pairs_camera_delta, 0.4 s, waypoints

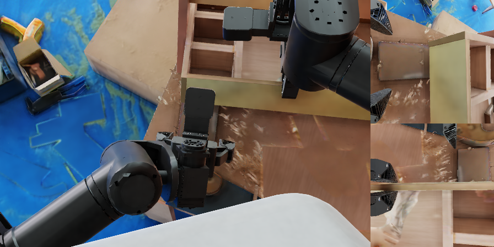R 198 -65 860, 6 44 90, 11 -90 43, 12. L 24 29 904, 7 -21 97, 99 13 -5, 92. Camera 922, 0 -30 -95

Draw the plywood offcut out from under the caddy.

R: rotation rx=-0.1 ry=+0.0 rz=+0.0 grip=-12 | L: position x=-1 y=+1 z=+4 rotation rx=-0.2 ry=+0.1 rz=+0.0 grip=-1
